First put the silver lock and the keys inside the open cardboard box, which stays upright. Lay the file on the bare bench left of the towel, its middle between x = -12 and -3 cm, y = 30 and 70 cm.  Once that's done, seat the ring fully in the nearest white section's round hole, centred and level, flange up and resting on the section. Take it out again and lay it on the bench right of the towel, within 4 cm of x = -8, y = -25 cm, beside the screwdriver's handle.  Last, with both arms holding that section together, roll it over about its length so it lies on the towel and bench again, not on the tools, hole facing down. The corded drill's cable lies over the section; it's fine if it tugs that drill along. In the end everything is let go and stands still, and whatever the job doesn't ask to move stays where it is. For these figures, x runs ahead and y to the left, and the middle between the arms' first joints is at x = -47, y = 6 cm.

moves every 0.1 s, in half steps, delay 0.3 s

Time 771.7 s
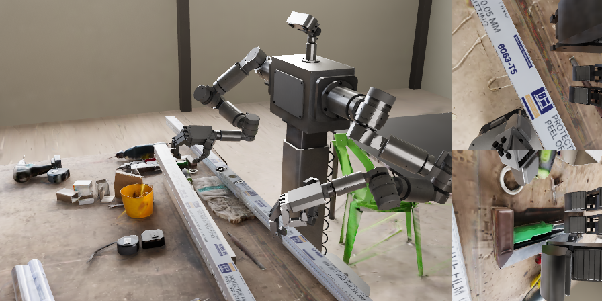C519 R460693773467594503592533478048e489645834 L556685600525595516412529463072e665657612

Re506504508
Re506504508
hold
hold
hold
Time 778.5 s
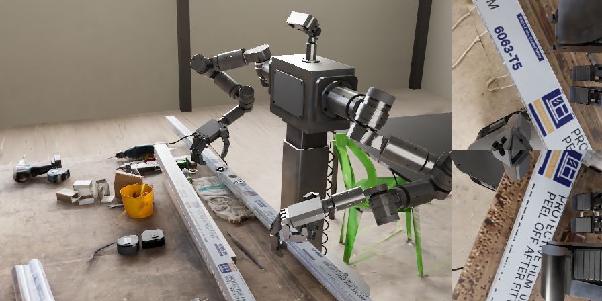C519 R488696783521598500597480513071e483613852 L557697601525596516412529463072e668655616

R500506500 L500504500
R502506501 L500506500
R501506503 L500506500
R501506503 L500504500
R502506501e493500489 L500504500
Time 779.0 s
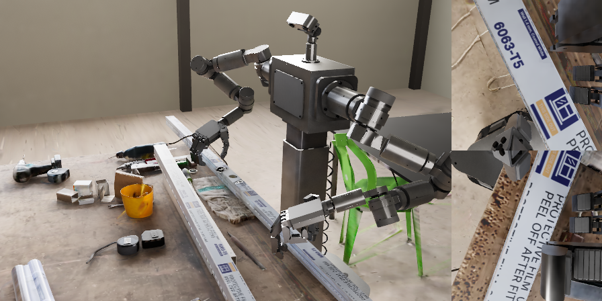C519 R487697782519598499597481513070e482614852 L557699601526595515412530463072e668655616

R502508501e494500487 L500504500
R501508503 L500504500
R503508503 L500504500e504494495
R503506503501498498483 L500504500500498500481e504494495
R504506501501498498483 L499502502500498500481
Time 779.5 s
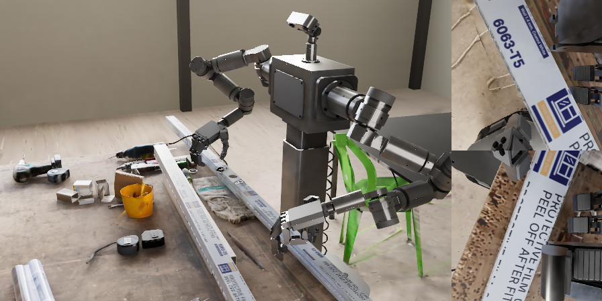C519 R486697782518598499597482513069e482615850 L557700601526595515412530463072e668656617

R506506506 L499500502500500500509
R501502503
hold
hold
hold
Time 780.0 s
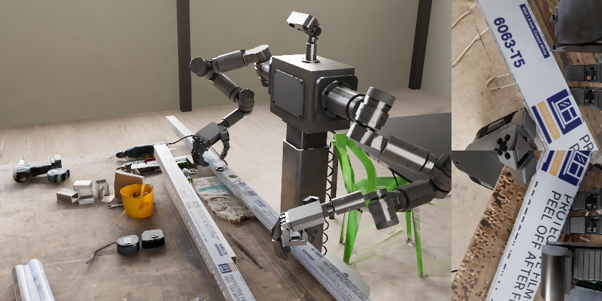C519 R488699783521598500597480514052e482615850 L557701600525596516413529461055e668655617

R500500500500500500481 L500500500500500500481
R500500500500500500482 L500500500500500500481
hold
hold
hold
hold
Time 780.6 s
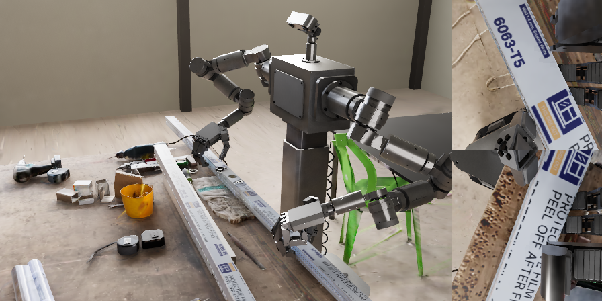C519 R488699783521598500597480514046e482616850 L557701600525596516413529461046e668655618

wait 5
R498494499495500513500 L498494499495500513500
R498490499491500526500 L496488499489500526500
R501488498489500532500 L496488501493498532500
R501488498487500531500 L496488501493498532500
R503492499488500530500 L494488500493498532500
R503492499488500530500 L493490502491500533500
R500492500487500531500 L495490502491500533500
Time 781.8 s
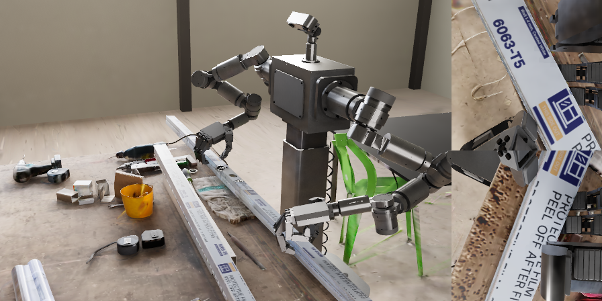C519 R488698783503600494599498515045e485627849 L557699601508599508408510462046e667658632

R503494499487500531500 L496490501491498531500
R500496500487500531500 L494494498491498531500
R500498500488500530500 L494496500491500533500
R501500498488500530500 L494496500489500532500e446530521
R501502498487500531500e547544510 L494498500489500532500e439534517
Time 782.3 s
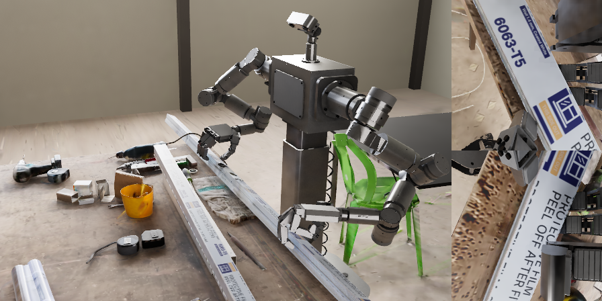C519 R488697784475595483595528513045e492643847 L556697601480598498410480462046e658663648

R498504499489500532500e550542513 L492500499489500532500
R499504502489500530500 L492500497489500532500
R497506501489502530500 L494504498489500532500
R498508499489502532500 L494506500489500532500e431534478
R498510499489500532500e558542491 L492508497489500530500e421534472
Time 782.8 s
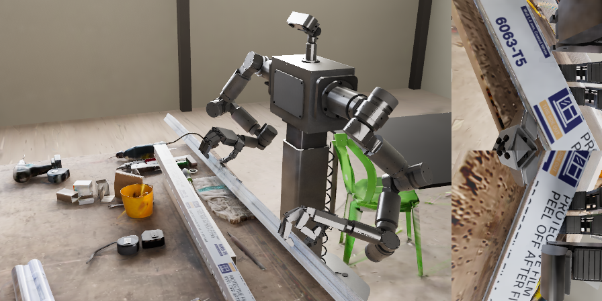C519 R488697783449582472583555509045e502655847 L554698600452587488420451465045e645670651

R498512499489500530500e565540491 L492508497489500530500
R502504501495500513509 L496500499495502513510
R503496503503502497511 L500494500501500496512
R508494503505500493521 L508494503503500492520e495498528
R509494503502500494510e511492529 L509496503502500494509e489500526
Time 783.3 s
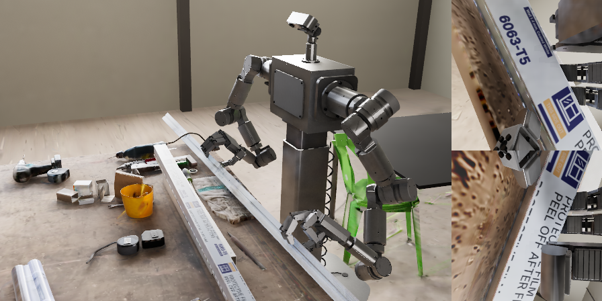C519 R487698783429561465565576501042e514664844 L553699599431569479437428471041e631677644

R509496503502500494505e515492531 L510496501502498494500
R507498505 L506496502
R505498504501500496511 L506498502501500496509
R508498503501500496510 L508498503501500496511
R508496503501500496505 L508498503501500496505e491500514
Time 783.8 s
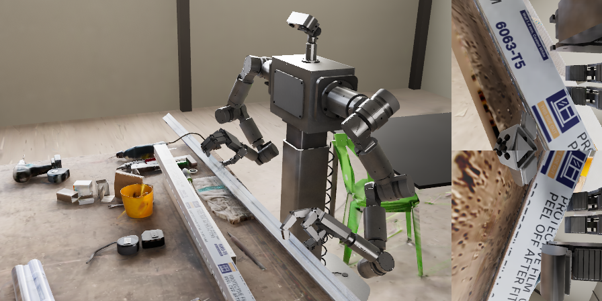C519 R488697783432565467569573503052e515662848 L554698600434573481434432470055e631677647

R506496502502500494500e511494523 L508498503502500494500e487500514
R506498502e515494524 L506498502
R505500504501500496500 L506498502501500496500
R506498502501500496511 L504498501501500496513
R504498501501500498511 L504498501501500498510
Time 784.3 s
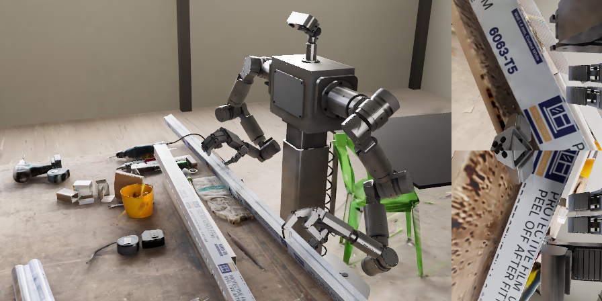C519 R490696784435569468571570504061e515661852 L557698600438576482430436468065e631676651

R504500501501500498505 L506498502
R504500501 L506498502501500498500e491500507
R506498502501500498500e510496514 L504500501e489500507
R506498502e511496517 L504500501501500496500
R503500503501500496500 L504498501
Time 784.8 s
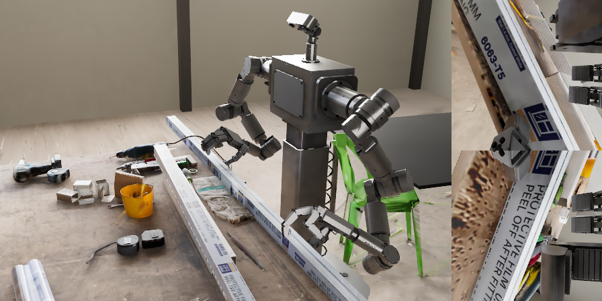C519 R491696784436570468573568504070e516660854 L558697601439578483429437468073e631675652

R504498501 L504498499
R504498501 L504500501501500498500
R504500501501500498500 L504500501
R504500501 L506498502501500496500
R504498501501500498500
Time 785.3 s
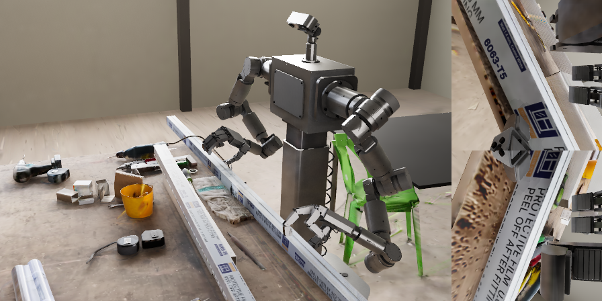C519 R492696785438572469575566505071e518659856 L559696601441579483428439468073e631675654

hold
hold
hold
hold
R504490501503500492500 L504490501503500492500
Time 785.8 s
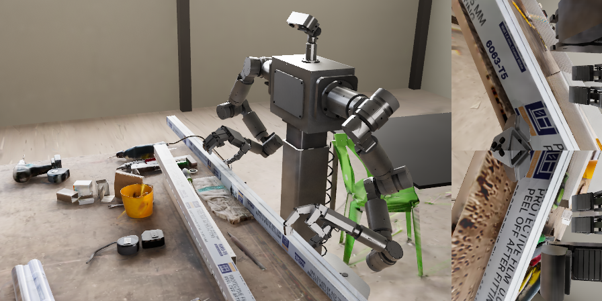C519 R493695785439573469575566505071e517658857 L559696601442580484427440467073e632674655

R506478502507500486505 L508478503505500487500
R507474505508500484500 L508474501503500484500
R507472505506500483500 L508474501504500482500
R506484502503500491500 L506486500504500489500
R499488497506500483500 L500490500506500483500e533484509
R498484495511500470500 L496484499510500472500e546478508
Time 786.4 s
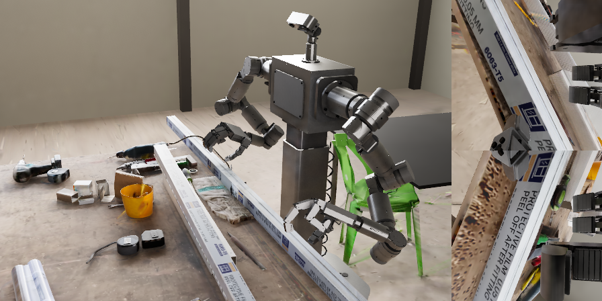C519 R495691786447580473582557507074e515654861 L561691602450585487421448466073e635672658

R491486495512500466500 L493488495512500466500
R488492492513500469500 L489496494510500465500
R488496492513500469500 L487498493509502469500
R488500492510500472500 L487502493507502473500e551490458
R490500492507500479500 L489502494505500479500e553486457
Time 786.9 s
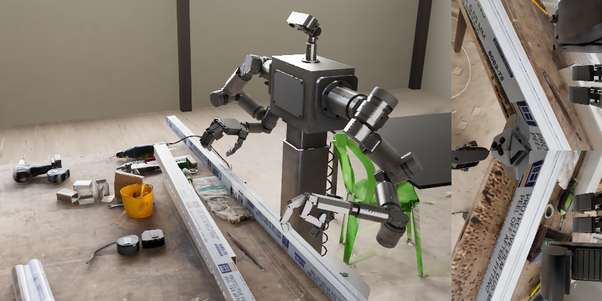C519 R494687784466592480592536511074e509644866 L560688602470595496412471462073e643668660

R492498493507500481500 L492502497505500480500
R491500495507500481500 L491500497504500482500
R489500494506500483500 L489502494504502482500
R491500495507500486500 L491502495505502485500e533492442
R493500495507500487500e477474492 L494500494503500486500e535486442
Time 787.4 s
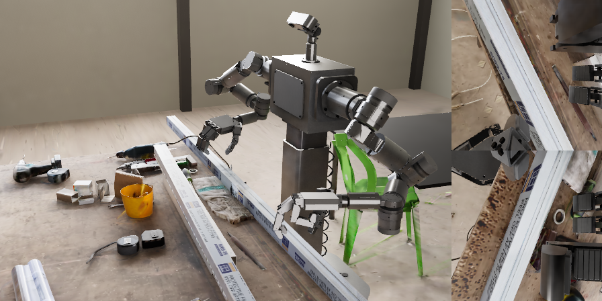C519 R492687782487598487598515514075e504635869 L557688601490599504408493462073e652667652

R493500495505500487500e477474492 L494502498503500486500
R494498494504500489500 L493502495502502488500
R496498494503500491500 L495500496501502490500
R495500496503500491500 L495500496501500490500e517488453
R497500497503500491500 L494502498503500492500e519486452
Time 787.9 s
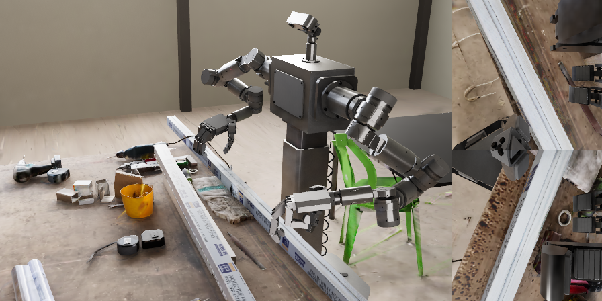C519 R490688781501600493599500514075e499628868 L555688600506599509408509462073e658665638

R497498497502500494500 L496502499502502494500
R496500499502500494500e482480490 L498500499502502494500
R496500499503500492500e479476488 L497500497501500492500
R495498496503500492500 L495500496501500492500
R495500496503500492500 L495500496501500492500e504490457
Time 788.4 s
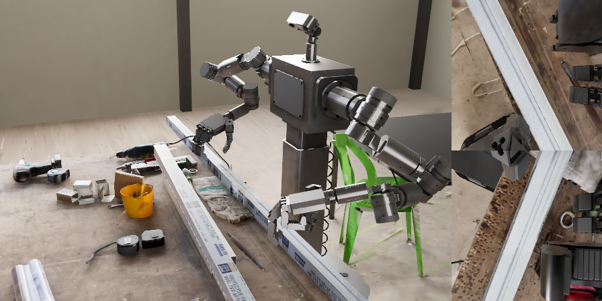C519 R489687780509600496599492514075e497623868 L553688600513598512408517463073e661664627

R497500497503500492500 L496500499503500492500e505488455
R497500497503500492500 L496502499501502492500
R497500497503500492500e486474491 L496502499501502492500
R497498497503500492500e484472490 L495500496503502492500
R497498497503498492500 L497500497502500494500
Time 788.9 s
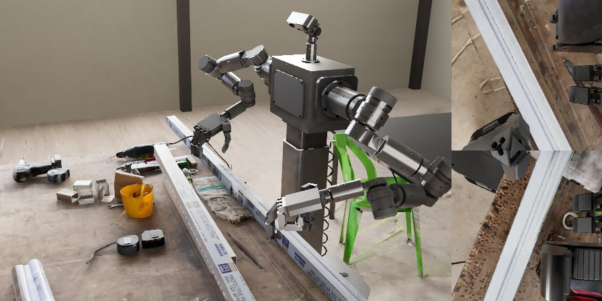C519 R488688779516599498598484513075e494618867 L552689599520597515410524464073e661663618

hold
Le503494491
Le503494492
hold
hold
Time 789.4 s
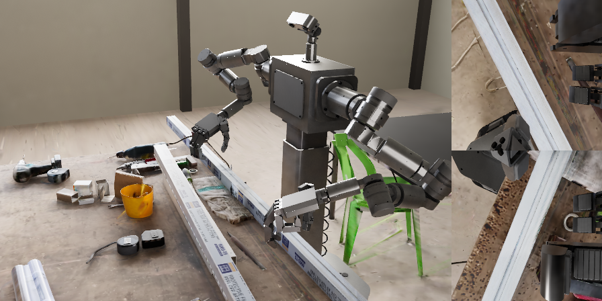C519 R487688779521598501597479514075e492614866 L551689599525596516411529465073e659662612

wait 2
R502510501 L504510501
R504520501 L508518503
R506522502 L509518505
R504518501 L509516503
R504516501 L509516503
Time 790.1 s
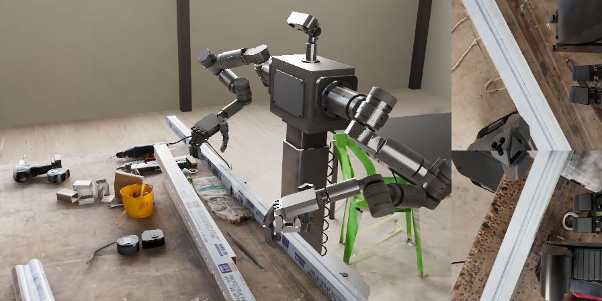C519 R487688779521598500597480514075e492614866 L552690599525596515411529465073e660662612

R504514501 L507514505
R502512501e488502485 L503514503
R500512500e486500485 L502512501e509492499
R498510499 L502510501e510490497
R501510498 L502510501
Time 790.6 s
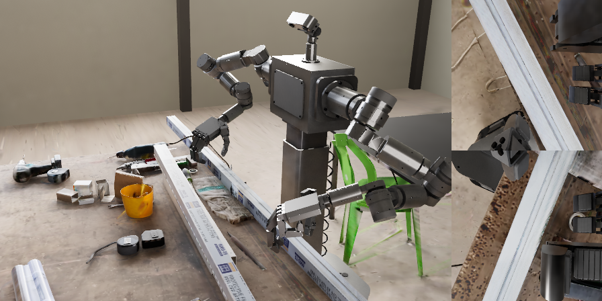C519 R488693779521598500597479513075e492618865 L554694600525596515411529465073e662661617

R500508500 L502510501
R500508500 L502510501
R500508500 L500508500
R502506501 L500504500
R502504501 L500504500
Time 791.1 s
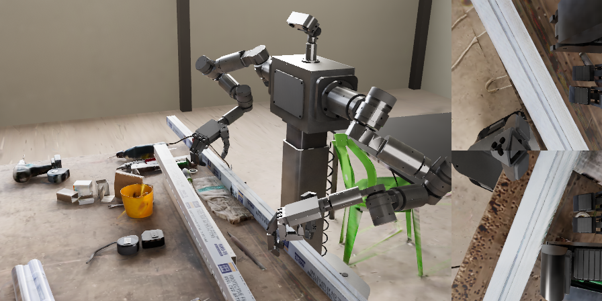C519 R487695779521598500597480513075e491619862 L554697600525596515411529465073e663660617

R500504500e491496488 L500506500
R500506500e489496488 L500506500e508492494
R499504497 L500506500e508492494
R500504500 L502506501
R500504500 L500504500
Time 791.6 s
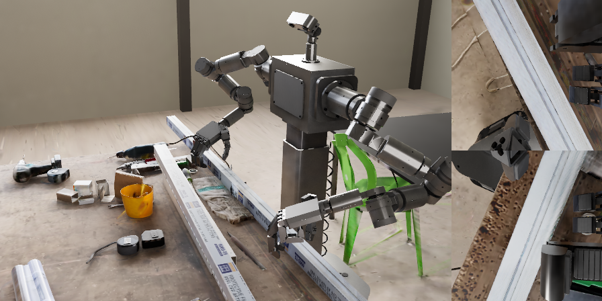C519 R488697779521598500597479513075e490620861 L554698600525596515411529465073e663660618

R500504500 L500504500
R500504500 L500504500
R500506500 L500504500
R500506500 L500504500
R500504500e493498491 L500506500
